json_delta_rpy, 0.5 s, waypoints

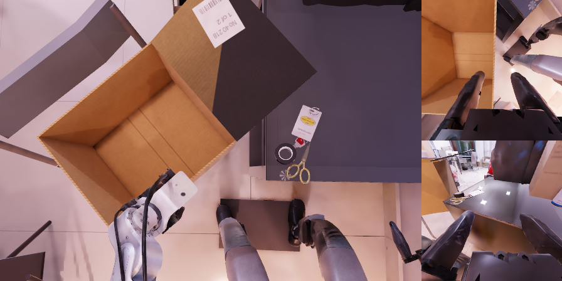R 196 -225 100, 90 36 -25, 38 -93 0, 79. L 234 308 201, 18 -17 -97, -74 -67 -2, 43. Camera 299 208 846, 9 4 -100, 3 -100 -3

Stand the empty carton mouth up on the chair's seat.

{"done": true}
